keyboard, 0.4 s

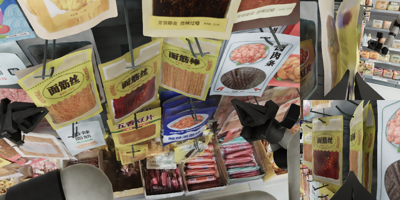R 212 566 307, -79 -35 50, 53 0 85, 0. L -245 543 281, 92 -18 34, 32 -12 -94, 6. Camera 1689, 0 87 48, 100 0 0

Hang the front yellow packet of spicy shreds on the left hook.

L> d6 r6 s14 k9 e1 l5 x6
